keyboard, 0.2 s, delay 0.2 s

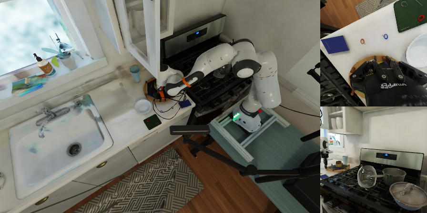R 20 1004 684, 1 100 -3, -99 1 -17, 40. Camera 1056, 0 85 53, 100 0 0

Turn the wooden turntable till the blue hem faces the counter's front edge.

> x1
